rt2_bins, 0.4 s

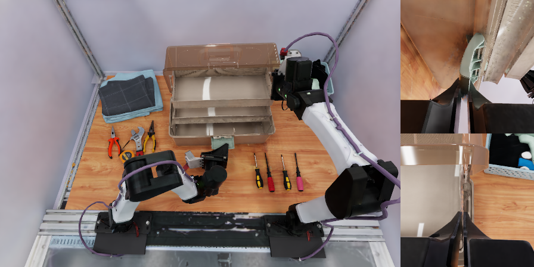R 434 -239 240, 84 3 -54, 5 -100 1, 3. L 274 -64 89, 98 -12 -14, 14 0 99, 8. Camera -114 12 854, 50 2 -86, 2 -100 -2

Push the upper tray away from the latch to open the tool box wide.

0 138 127 133 127 131 127 255 127 127 128 126 127 126 255
